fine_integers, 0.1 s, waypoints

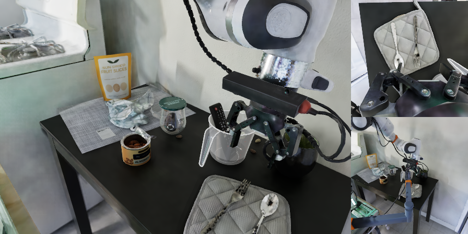R 496 -287 137, -20 1 -98, 3 100 0, 88. Camera 94 -445 474, 61 59 -52, 71 -71 3
49572,-28748,13741,-373,-29395,-85,8780

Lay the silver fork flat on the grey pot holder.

48876,-28367,15958,-126,-29394,-71,8745
